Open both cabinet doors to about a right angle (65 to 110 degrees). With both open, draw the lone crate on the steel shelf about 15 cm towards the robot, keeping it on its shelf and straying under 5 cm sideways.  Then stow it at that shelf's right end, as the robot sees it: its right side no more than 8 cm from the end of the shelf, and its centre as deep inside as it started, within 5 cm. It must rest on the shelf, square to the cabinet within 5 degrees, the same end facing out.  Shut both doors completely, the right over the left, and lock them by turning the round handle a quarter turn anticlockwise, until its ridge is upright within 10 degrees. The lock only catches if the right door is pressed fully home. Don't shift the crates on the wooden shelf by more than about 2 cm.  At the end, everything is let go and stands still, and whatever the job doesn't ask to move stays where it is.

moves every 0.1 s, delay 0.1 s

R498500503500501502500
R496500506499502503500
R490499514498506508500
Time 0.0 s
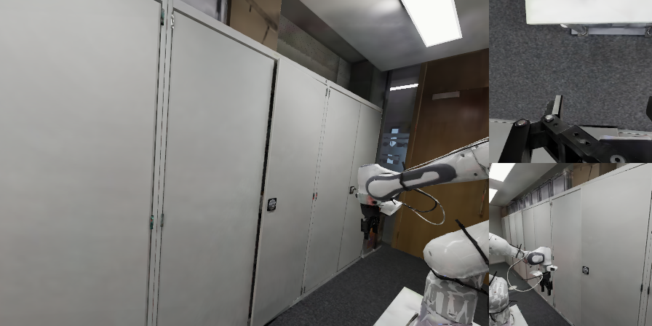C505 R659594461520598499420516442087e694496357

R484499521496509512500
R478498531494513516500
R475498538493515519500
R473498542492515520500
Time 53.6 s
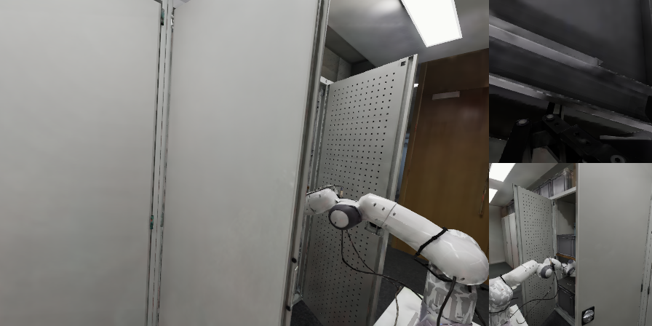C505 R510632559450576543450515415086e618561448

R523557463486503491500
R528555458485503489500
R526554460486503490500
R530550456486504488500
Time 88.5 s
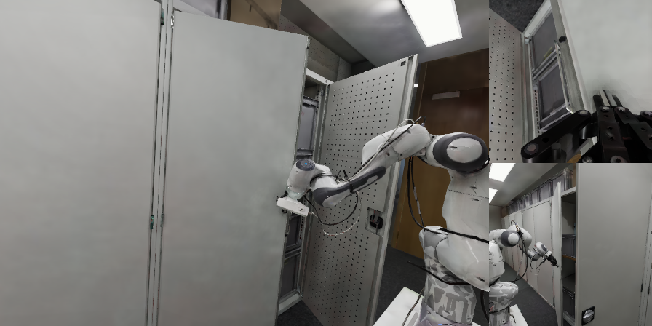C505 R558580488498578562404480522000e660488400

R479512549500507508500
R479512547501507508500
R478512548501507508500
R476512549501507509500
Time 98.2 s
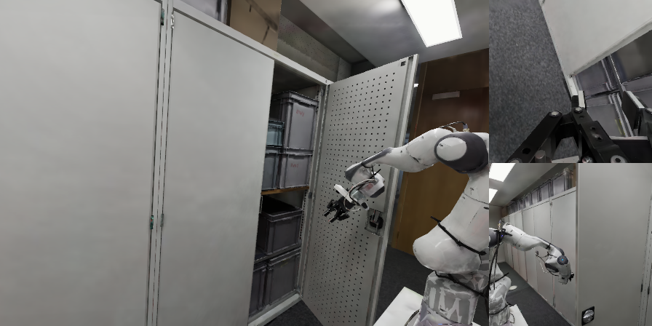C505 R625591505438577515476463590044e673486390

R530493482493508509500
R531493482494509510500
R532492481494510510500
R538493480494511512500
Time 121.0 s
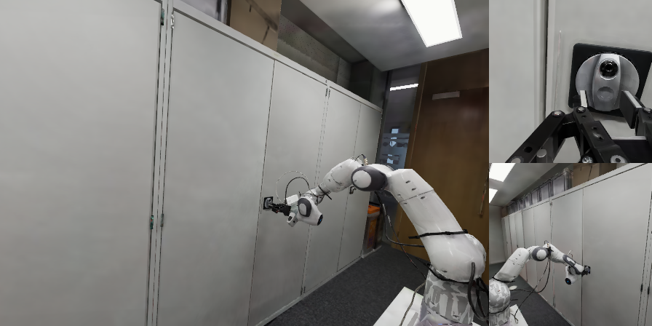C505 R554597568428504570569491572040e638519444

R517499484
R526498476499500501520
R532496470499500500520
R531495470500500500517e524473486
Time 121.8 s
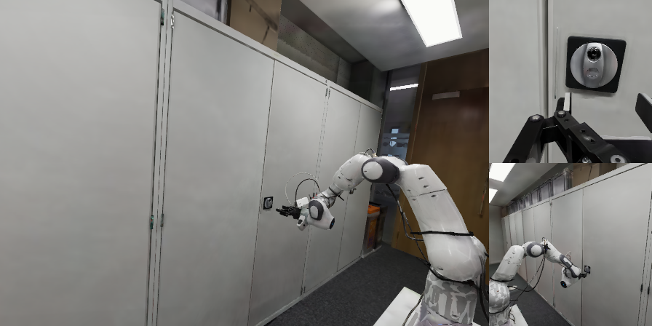C505 R567597557429504571571494571075e644509438

R509497482502498498500
R506498485502497498500
R503498490502497498500
R502497492502497498507
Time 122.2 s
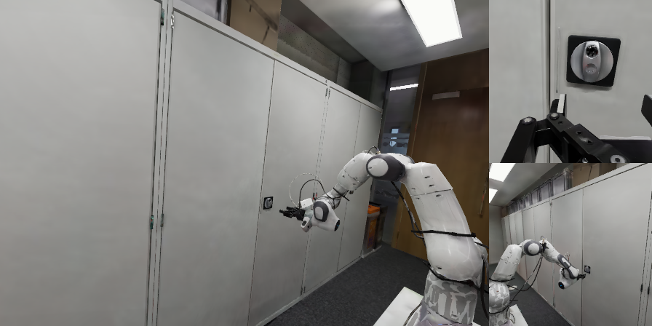C505 R571597553430504571571495571080e647506436

R503497493502498498507
R503498492502498498505
R504498492502498498500
R502498494502498498500e511497502
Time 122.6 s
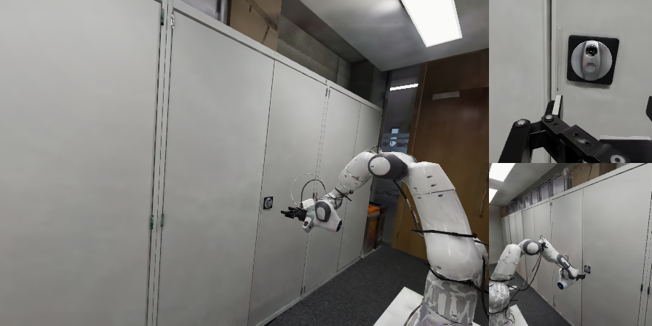C505 R573597551430504571571494571087e648505435

R500498496502498498500e510498503
R498497498502497498500
R497498499502497498500
R496498499502497498500
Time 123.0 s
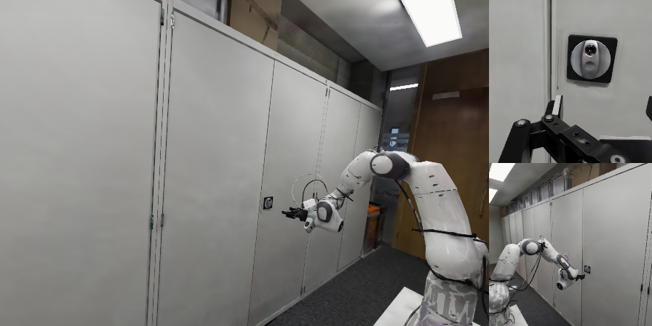C505 R574597550430504571571494571087e650504434

R497499500
R497499500
R498500501
R499500502
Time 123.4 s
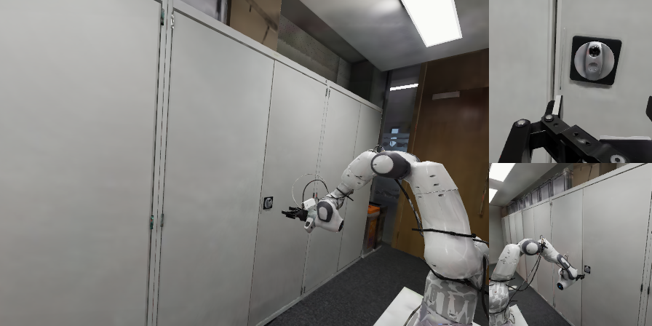C505 R573596549428504569569492572087e651504435

R499500502
R499500502
R499500502
R499501502
R500502501
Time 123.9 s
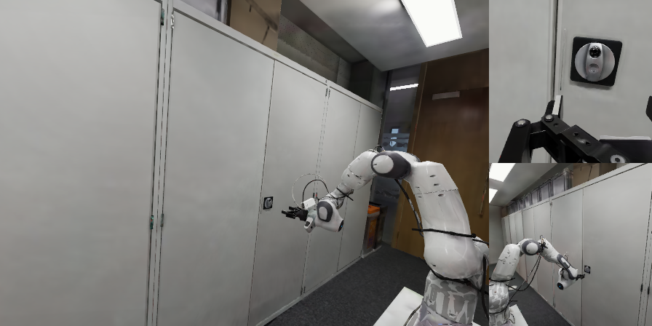C505 R573596549428504569569492572087e651504435

R500502501
R500502501
R500502501
R500502501
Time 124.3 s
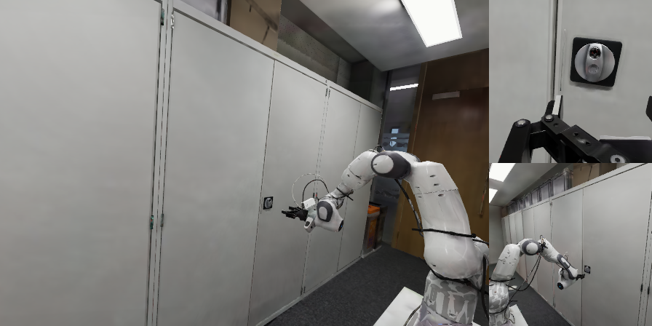C505 R573596549428504569569492572087e651504435

R500502501
R500502501
R500502501
R500502501
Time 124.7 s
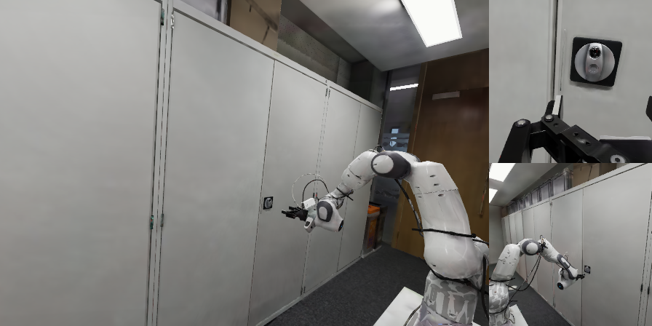C505 R573596549428504569569492572087e651504435

hold
hold
hold
hold
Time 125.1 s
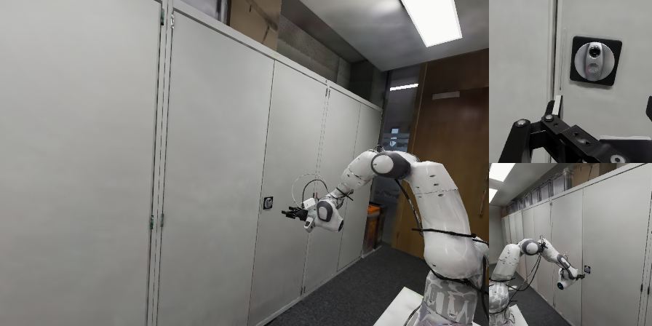C505 R573596549428504569569492572087e651504435

done
